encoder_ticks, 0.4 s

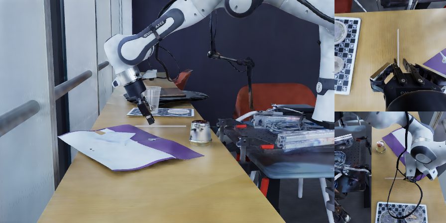R joints -11 65 -8 -61 1 101 -15, 616 -209 28, -43 3 -90, 5 100 1, 28. Camera 625 1153 323, -5 -98 -19, -100 5 0
1917,2784,1951,1357,2062,3198,1881,28

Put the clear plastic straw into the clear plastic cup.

1914,2805,1952,1374,2066,3204,1881,28
